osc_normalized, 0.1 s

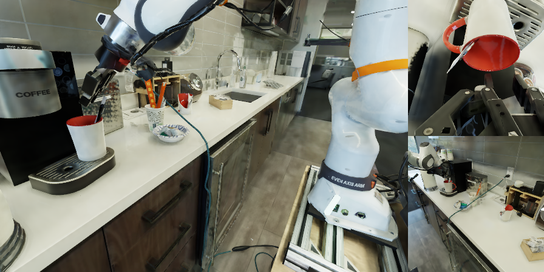R 614 383 217, 46 35 -81, -63 77 -3, 31. Camera 80 646 351, 49 -78 -40, -83 -55 5

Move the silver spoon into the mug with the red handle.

[-0.034, -0.029, 0.071, 0.000, 0.000, 0.000, 0.31]
